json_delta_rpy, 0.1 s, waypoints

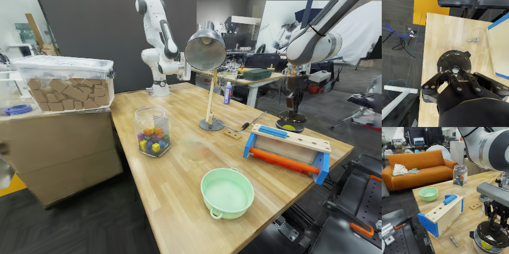R 459 -219 127, -19 0 -98, 0 100 0, 30. Camera 226 590 437, 69 -53 -49, -61 -79 -2

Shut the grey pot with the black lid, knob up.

{"arm": {"position": {"x": -4.2, "y": 7.8, "z": -29.0}, "rotation": {"roll": 0.3, "pitch": -1.1, "yaw": -0.3}, "grip": 0.00}}
